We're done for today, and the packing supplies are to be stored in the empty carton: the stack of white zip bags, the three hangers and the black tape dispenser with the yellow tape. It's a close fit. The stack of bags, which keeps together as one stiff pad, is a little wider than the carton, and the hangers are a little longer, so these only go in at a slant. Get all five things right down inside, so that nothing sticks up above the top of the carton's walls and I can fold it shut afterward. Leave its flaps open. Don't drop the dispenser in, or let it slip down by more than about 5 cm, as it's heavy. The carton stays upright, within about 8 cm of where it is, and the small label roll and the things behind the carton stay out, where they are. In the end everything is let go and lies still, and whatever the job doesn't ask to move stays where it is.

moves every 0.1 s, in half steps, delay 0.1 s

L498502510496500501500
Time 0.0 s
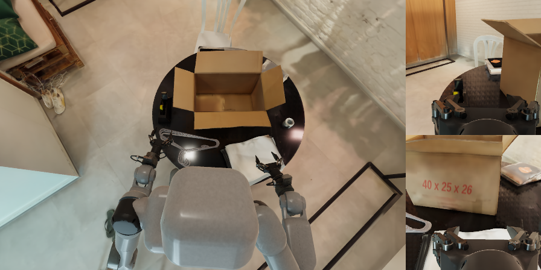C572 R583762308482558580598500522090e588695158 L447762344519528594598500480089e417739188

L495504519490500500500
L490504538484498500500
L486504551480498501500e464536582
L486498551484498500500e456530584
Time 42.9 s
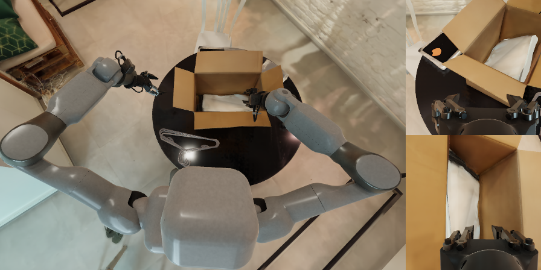C572 R553728375476584549499449586036e623641265 L452712382553579531552499415089e382625281

hold
hold
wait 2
R490498487500500502500
R480494475499498504500
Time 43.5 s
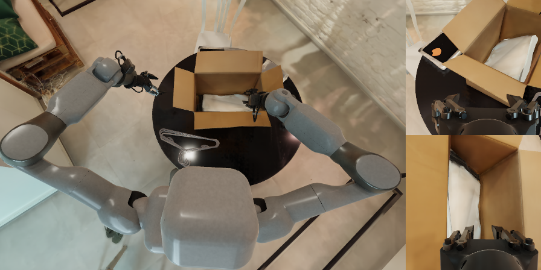C572 R553729374476584549499449586036e624641264 L452712382553579531552499415089e382625281

R466488461495498509500
R458484452494498511500
R453482447496498513500
R453482447496498513500
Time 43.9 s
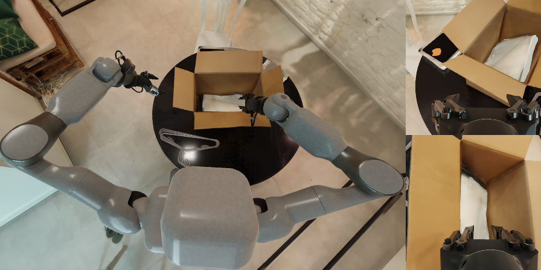C572 R546728365471584545500453588036e625642261 L452712382553579531552499415089e382625281

R453482447496496511500e507496477
R455484446496496511500e505492477
R457486446496498511500
R457488444496498511500
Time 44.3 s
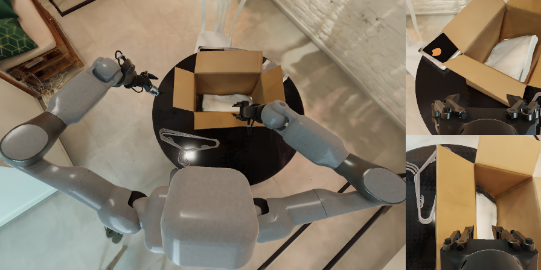C572 R537726354463583541502457590036e627643257 L452712382553579531552499415089e382625281

R455488444496496511500
R453488447496496511500
R455492446494498511500e501496484
R455496444494498513500e501492484
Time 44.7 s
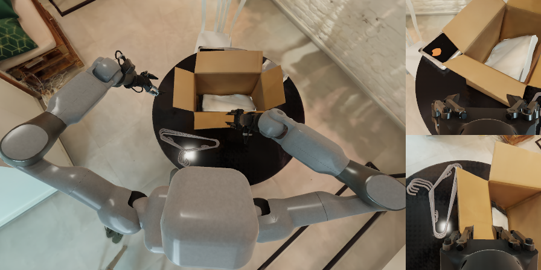C572 R528724342456582536504461592036e629645254 L452712382553579531552499415089e382625281

R457500446496496511500
R455504444493496509500
R455512446492498511500
R455516446492498511500
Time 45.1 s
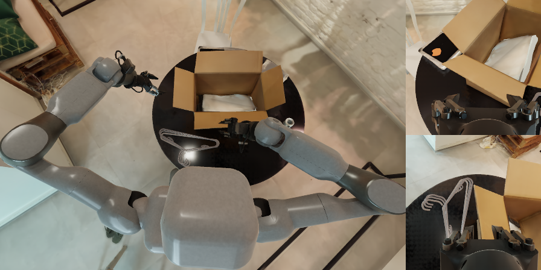C572 R518726330448580531505467594036e629644252 L452712382553579531552499415089e382625281

R454526449491500509500e492486511
R454530452491500509500e487476520
R458542454489498508500
R459548460489500508500
